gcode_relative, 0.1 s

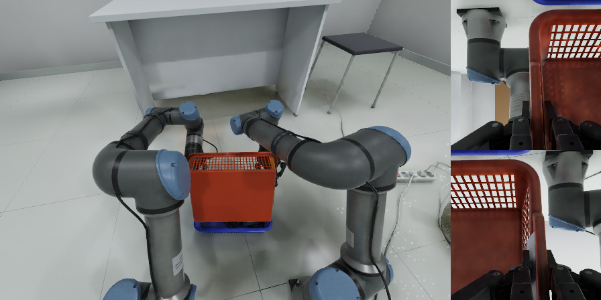R 343 -196 268, -96 4 -27, -4 -100 0, 17. L 357 131 268, -96 4 -28, -4 -100 1, 17. Camera -80 -12 894, 70 0 -71, -4 -100 -3

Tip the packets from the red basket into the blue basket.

T1 G91 G1 X0.0 Y0.0 Z0.0 A0.0 B0.0 C0.0 S0.4
T2 G91 G1 X0.0 Y0.0 Z0.0 A0.0 B0.0 C0.0 S0.0
